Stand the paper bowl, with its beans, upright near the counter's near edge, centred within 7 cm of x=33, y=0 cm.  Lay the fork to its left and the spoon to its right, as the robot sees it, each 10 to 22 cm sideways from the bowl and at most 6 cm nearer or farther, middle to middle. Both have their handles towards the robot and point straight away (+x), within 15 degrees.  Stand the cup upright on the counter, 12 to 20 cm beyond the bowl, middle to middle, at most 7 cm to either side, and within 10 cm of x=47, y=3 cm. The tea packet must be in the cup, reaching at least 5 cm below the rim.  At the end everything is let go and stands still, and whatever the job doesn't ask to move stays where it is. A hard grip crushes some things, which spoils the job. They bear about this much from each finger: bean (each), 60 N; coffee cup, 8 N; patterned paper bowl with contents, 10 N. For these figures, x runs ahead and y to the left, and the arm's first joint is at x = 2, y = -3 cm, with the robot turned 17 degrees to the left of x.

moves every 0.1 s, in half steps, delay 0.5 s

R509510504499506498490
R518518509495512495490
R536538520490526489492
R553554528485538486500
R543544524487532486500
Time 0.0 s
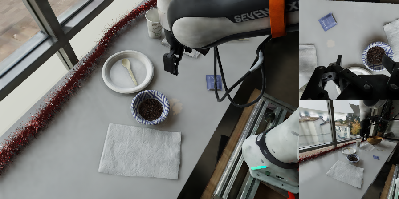C564 R524627340519598498450508414088e606520280

R546548522483534485500
R546550520481540487500
R536536514482534489500
R541540519480538489500
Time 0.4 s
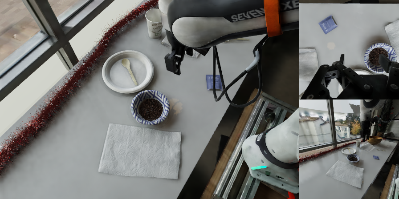C564 R527630342521598496445508417078e605520281

R542544521478540488500
R532532519480534489500
R537540524478538488500
R538544527476542488500
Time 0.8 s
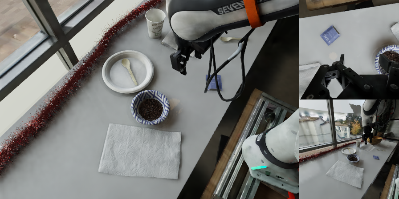C564 R536640346526595484431507428078e599520287

R530534520480534491500
R535540524478538490500
R538544527475540491500
R529532522479534492500
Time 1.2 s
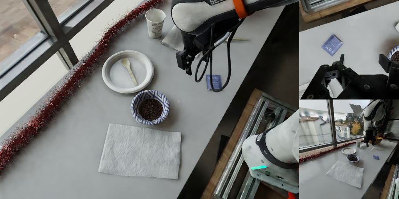C564 R543646349527592473421505439078e594521293

R535540526477538494500
R538544529474540495500
R527534522478532496500
R534538528476534496500
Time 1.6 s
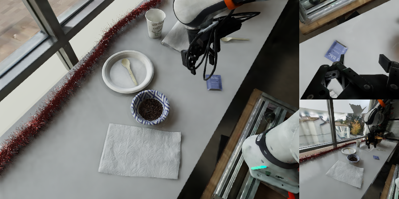C564 R549654352524588460411503454078e589523300

R532540527476534498500
R526534526477532500500
R526532526479528503500
R521526522481524503500
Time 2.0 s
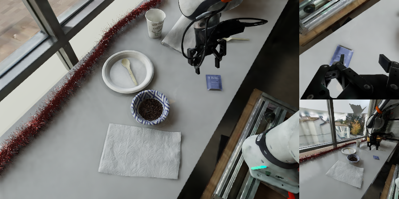C564 R556661356518584448404503471078e585526309

R517522521482522504500
R512516518485520502500
R508512517487516503500
R503506513489512503500
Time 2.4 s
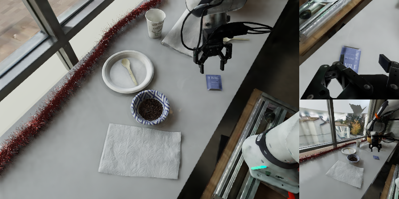C564 R562667359511579439401502486078e582530317

R501504511488510505500
R501502511488510505500
R505502512488512505500
R507504512488512505500
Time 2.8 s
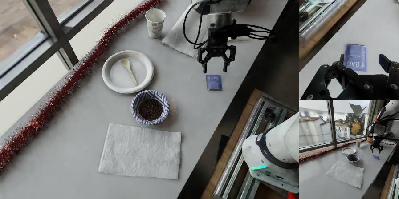C564 R565671361505575435400502495078e580533323

R503500511491510504500
R498498508493506504500
R494494507495504505500
R491490504495502505500
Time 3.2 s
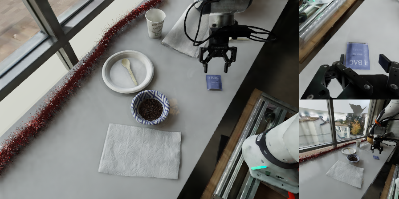C564 R567673361502573432400502499078e580535327

R493490504495502505500
R493490504495502505500
R495492505
R499496504
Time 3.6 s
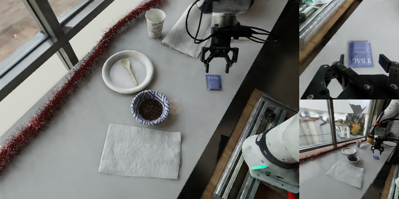C564 R568675362499572430400502503078e580537329

hold
hold
hold
hold
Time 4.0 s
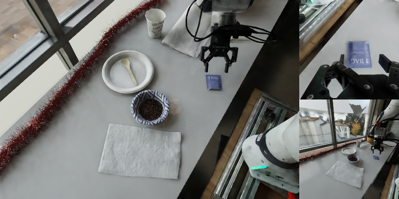C564 R567674363498571429400500503078e580538329

hold
R500514500
R500526500
R502528501
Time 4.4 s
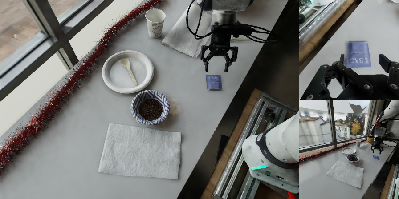C564 R567674363497570429400500504078e579538330

R501534502
R500536506
R500534508
R499532510506498500500
R499530510506498500500
R498526508506500500500
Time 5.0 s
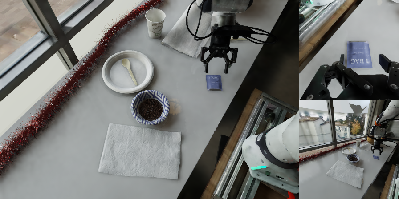C564 R568676362497569427400500504078e579539331

R496522507506500500500
R496522507506500500500
R496520507506500500500
R496520507506500500500
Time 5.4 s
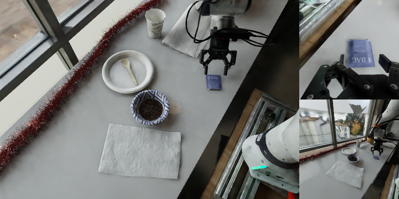C564 R568679362497569427400500503078e577541333

R494520507
R494520507
R494518507
R495516505
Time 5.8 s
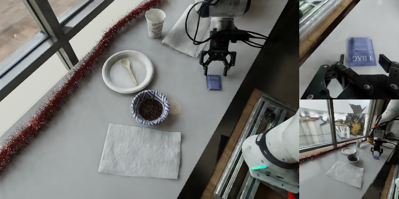C564 R568681362497569427400500504078e577542334

R495514505
R495514505506498502500
R495510503
R498508499
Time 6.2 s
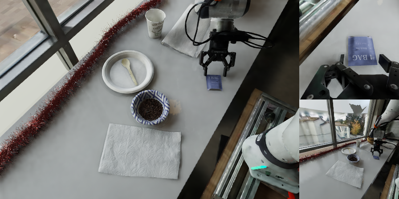C564 R568682362497569427400500504078e577543335

R501504498
R501504498
R501504498
R501504498
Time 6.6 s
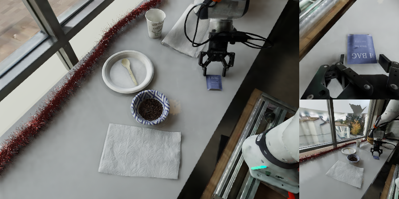C564 R567683363498570428400500503078e576543335

R501504498
R501504498
R501504498
R501504498
R501504498
R501502498502500499486
R501500498502500499486
R501500498502500499488
R501502496
R502500494
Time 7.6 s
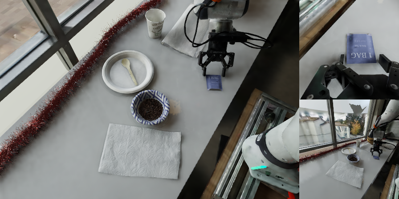C564 R567683363497570428400500503078e577543335

R502500494
R502492494
R502484494
R502464494
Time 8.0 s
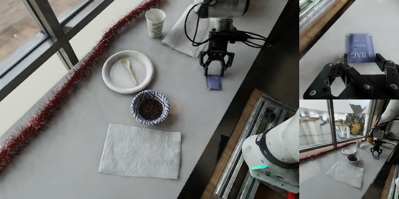C564 R567682364497570429400499503064e577542334

R502446494
R502430492
R505418489
R510432484
R515448481497500495500
R520466480496500493500
R522476479496498493500
R522478481496498493500
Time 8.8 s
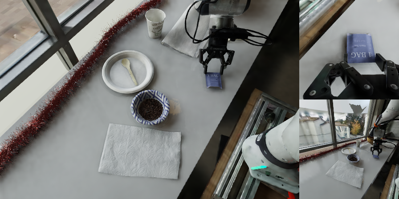C564 R566678365496571430400497504064e578540333

R521478483496498493500
R516480488498500493500
R510484492
R503490495
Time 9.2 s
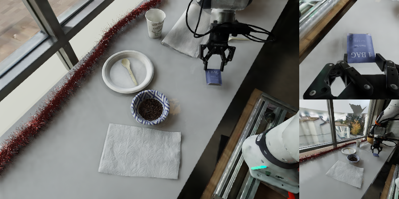C564 R565674365495572430400496504064e580538330

R499496496
hold
hold
R499504502
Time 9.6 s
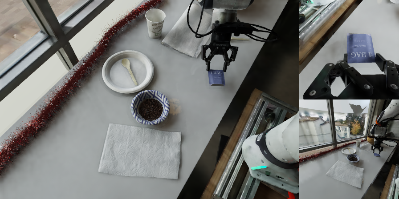C564 R568672364497571429400499504064e580537329

R501504504
R501504504
R501504504
R501504504
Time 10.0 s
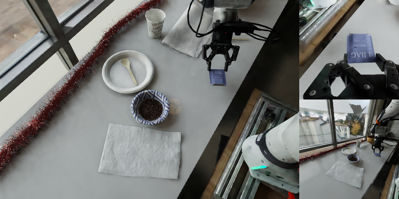C564 R568671363498571429400500504064e581536328

R499504504
R499504504
R493496511504494501500
R488486515510488501500
R476468529520476501500
R465450538531468502500
R455434546538462506500
R448426548541460509500
R447424546543460511500
R449428544542460513500
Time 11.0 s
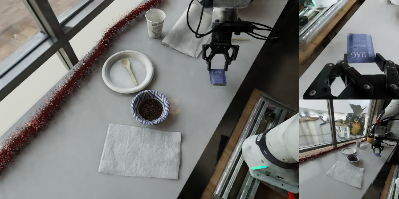C564 R567670364501572431400501499064e580535326

R452434541539458517500
R454440540539458518500
R454444540536456520500
R452448541536456522500
